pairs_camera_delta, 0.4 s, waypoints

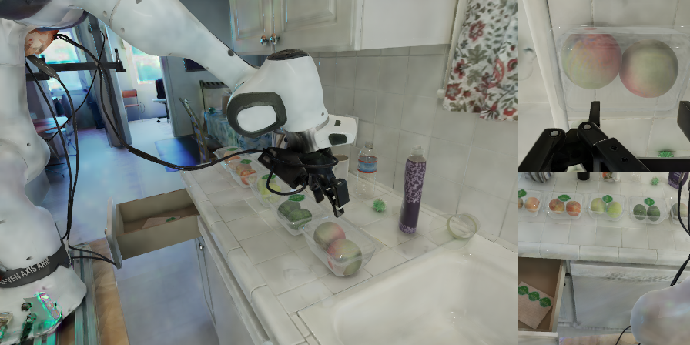R 161 76 665, 34 80 49, -41 -34 84, 67. Camera 489, -6 -92 -38

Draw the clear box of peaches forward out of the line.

position x=+105 y=+14 z=+55 rotation rx=-0.2 ry=+0.1 rz=-1.0 grip=+1
